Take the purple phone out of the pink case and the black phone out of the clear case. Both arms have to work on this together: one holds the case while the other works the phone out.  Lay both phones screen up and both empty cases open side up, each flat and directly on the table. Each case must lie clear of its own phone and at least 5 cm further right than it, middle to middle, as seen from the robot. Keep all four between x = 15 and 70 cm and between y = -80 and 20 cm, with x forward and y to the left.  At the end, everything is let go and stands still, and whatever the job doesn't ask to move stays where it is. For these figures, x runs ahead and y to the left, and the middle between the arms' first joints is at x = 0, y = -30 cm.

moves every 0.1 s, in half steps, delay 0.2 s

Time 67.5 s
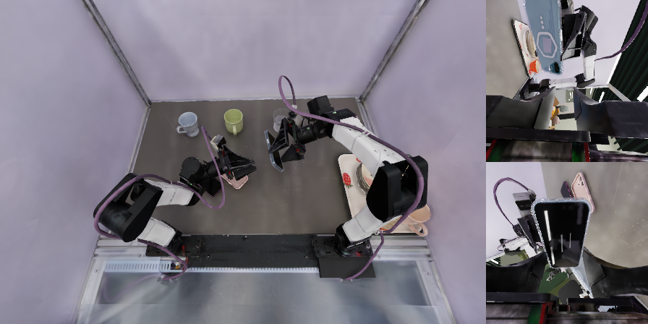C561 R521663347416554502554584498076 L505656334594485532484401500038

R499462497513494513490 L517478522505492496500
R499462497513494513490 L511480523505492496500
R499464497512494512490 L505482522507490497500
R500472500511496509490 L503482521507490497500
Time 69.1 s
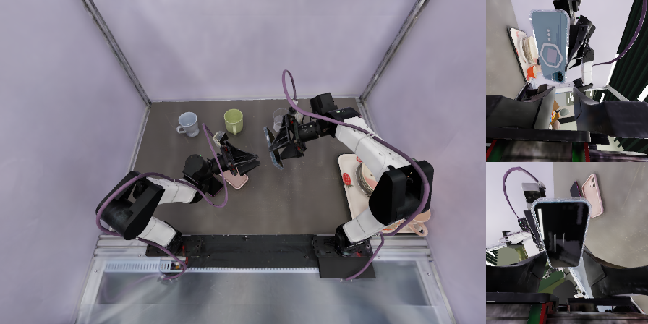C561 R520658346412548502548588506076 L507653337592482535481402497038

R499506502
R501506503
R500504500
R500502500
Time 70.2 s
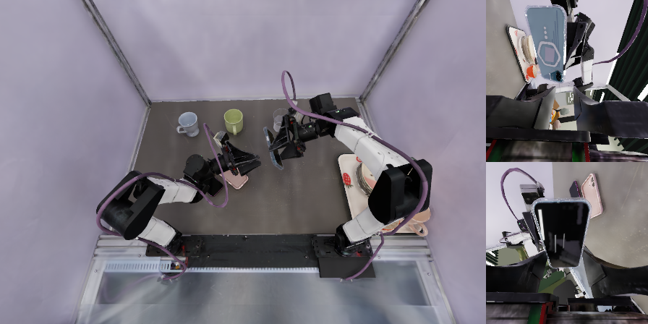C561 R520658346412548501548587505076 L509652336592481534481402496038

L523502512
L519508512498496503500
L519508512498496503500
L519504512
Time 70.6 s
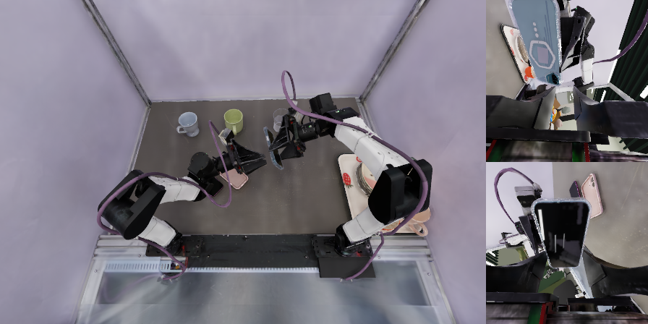C561 R520658346412548501548587505076 L513650336593480532481402494038

L520500510
L515498509
L510504511
L504506509498496503500
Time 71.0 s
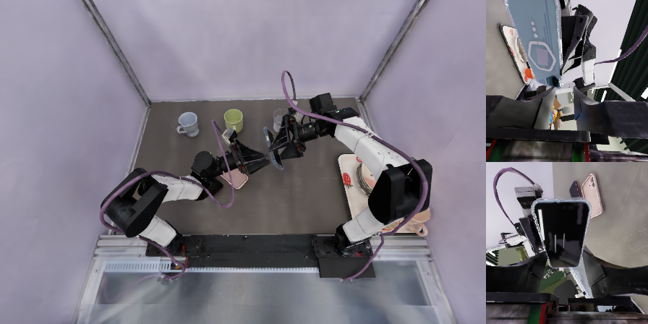C561 R520658346412548501548587505076 L516650336593480532482402494038

L502508508
L502506508
L502504508
L501504506
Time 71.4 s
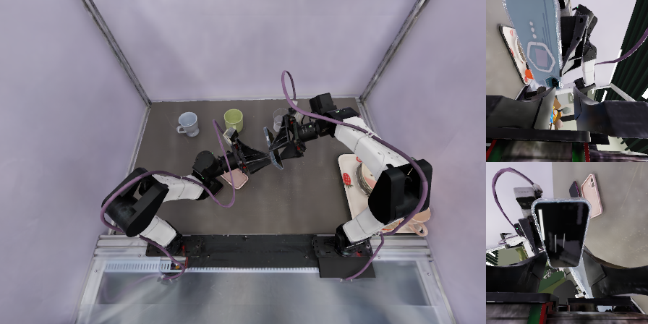C561 R520658347413548501548587505076 L516650336593481532482402494038

L501502506
hold
hold
hold
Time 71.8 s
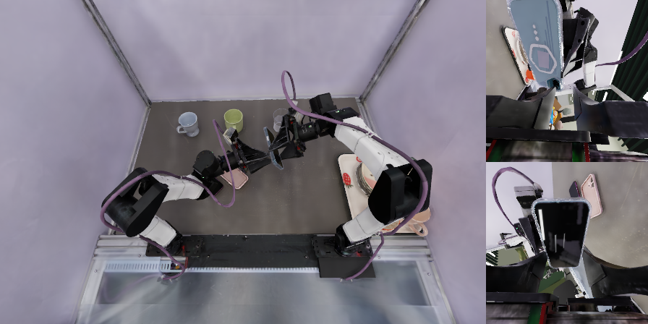C561 R520658347413548501548587505076 L516650337593482533483402494038

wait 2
L504498498
L507498500
L517496499
L522498499
L519500500
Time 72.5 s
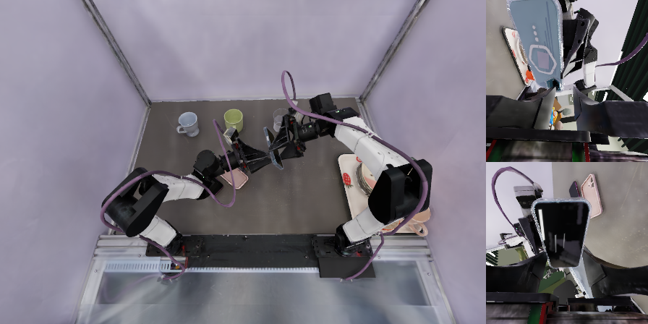C561 R520658347413548501548587505076 L517650337592482533483402494038

L520498498
R496500495 L520494498
R496498495 L523490498
R496498495 L524490496
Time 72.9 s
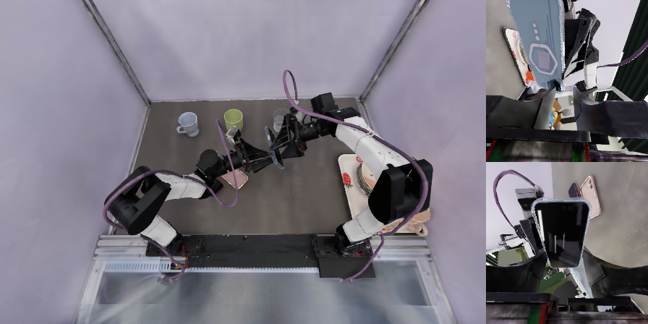C561 R521659347413549503549587504076 L519651338592483534484401495038

R496498495 L524488496
R496498495 L514494497
R498498496 L507498500
hold
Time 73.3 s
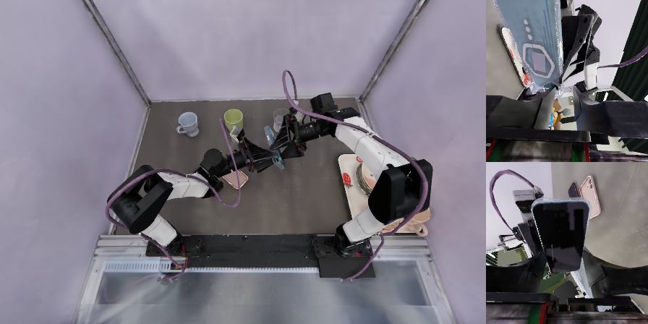C561 R520659347413549502549587505076 L522649337593482533483402494038

hold
hold
hold
L506500499
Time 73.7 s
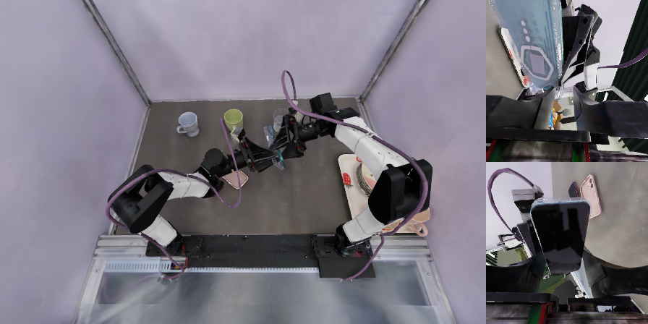C561 R520659347413549502549587505076 L523649337593482533483402494038

L510498499
L507498500
L504500500
hold
hold
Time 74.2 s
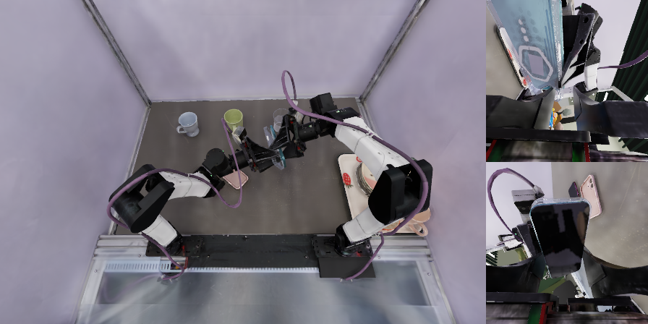C561 R520658347413549502549587505076 L524649337593482533483402494038

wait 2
L488504500
L475506499
L450510497
L429514494
L405516491
L396512483
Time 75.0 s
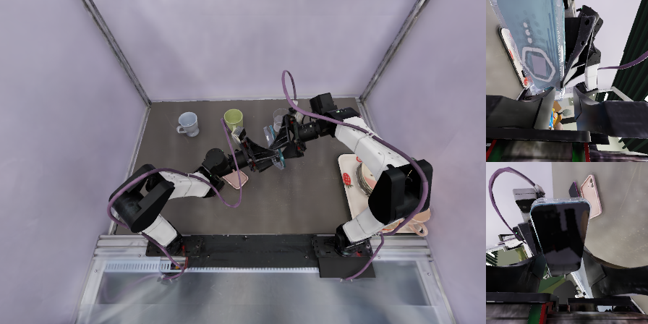C561 R520658347413549502549587505076 L524650338592482534483402494038

L414506475500508496500
R503504502500504493490 L422510463504506498500
R506508501500508488490 L427516458506502501500
R513516501503516476490 L452532449509492512500
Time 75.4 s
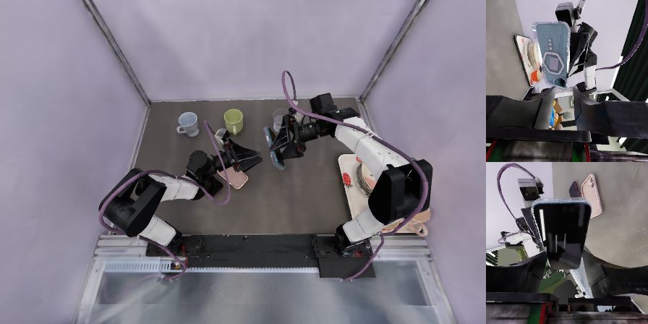C561 R520658347413548502548587505076 L509654341591484538485401495037

R518526502503524464490 L478540449515482521500
R522536502502528454490 L505548449521476531500
R523542505503532450490 L519566458518472539500
R526554507500534446490 L516578474516468547500
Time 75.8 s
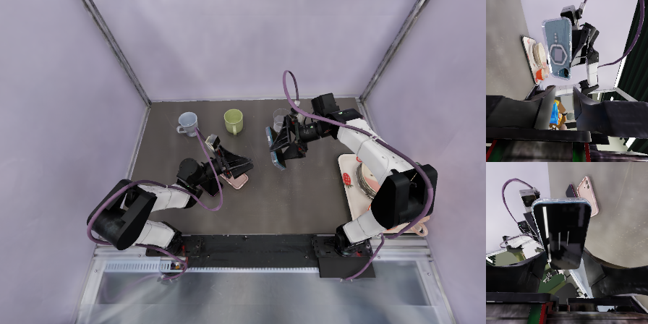C561 R521658346416554507554584503076 L503657335590486541490401489037

R530564509499536445490 L508586486514464553500
R533572511497536444490 L504588490516466557540
R537580513495536443490 L501588491518468558540
R538584514496538441490 L499584494520470559540
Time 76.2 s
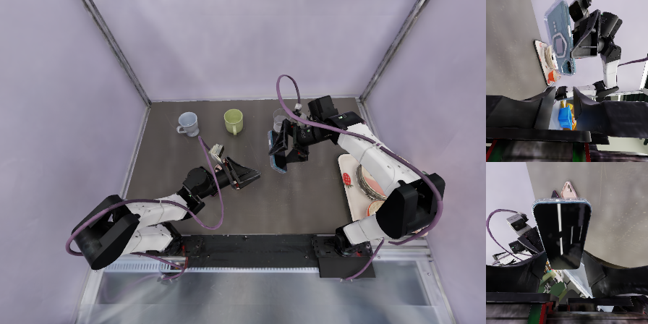C561 R523663345429569516569572496076 L508662328588497548508403479042

R538584514498538442490 L498576496523474559515
R540586515496538441490 L498560499525476555510
R542588516496538441490 L500542500528478553500
R543592517494538442490 L502534501531482549500
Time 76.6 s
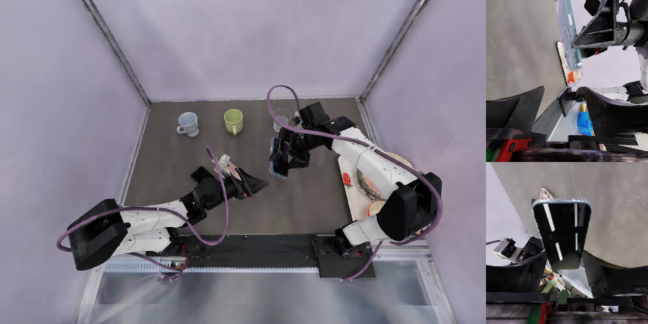C561 R525672344447582521581556484076 L511674323581516556537411472088

R546604517490538440490 L500538500531484552500
R548610513487538440490 L501550506530484554500
R549610512487536440490 L503556507530486554500
R548612511490536444490 L506558513531488552500
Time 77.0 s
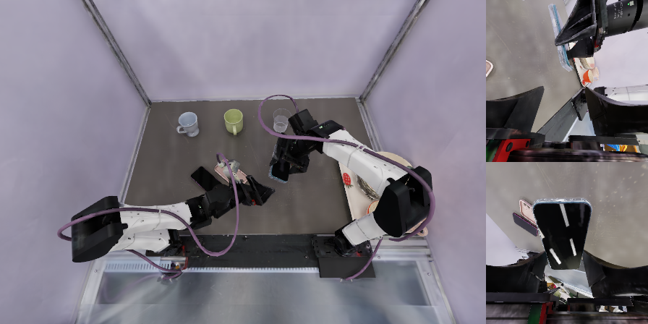C561 R528682344468592522588538471076 L513678321574525563557427462089

R549614509491534445490 L506556518531488549500
R544594508495526455490 L502540520525490536500
R539584513498522461490 L507536519526492535500
R534576517504516467490 L510536518527494536500
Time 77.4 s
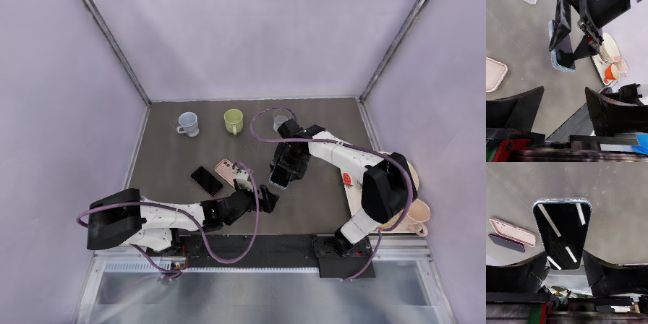C561 R531696343488598516588518456076 L516688321565534568574450455089

R530570516506512471490 L520542517530494539500
R528568512505508473490 L521542515530496539500
R526550511505504477490 L513524517524496529500
R525542513506502478490 L508514517521496523500
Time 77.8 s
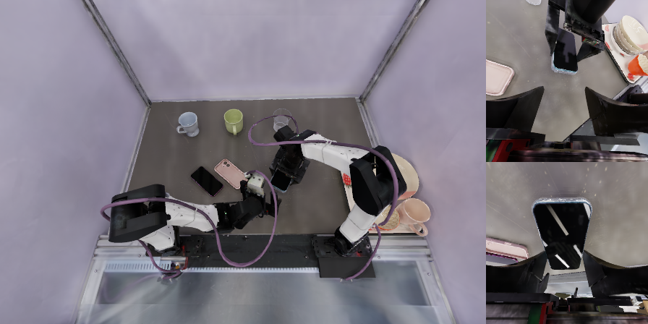C561 R533705343496599513585510449076 L518696322557539573582472451089

R526538511508502479490 L507508516520496517500
R528540508506502478490 L509510512518496516500
R529540506505502477490 L508512510516496517500
R528538508504500479490 L505508508513496513500
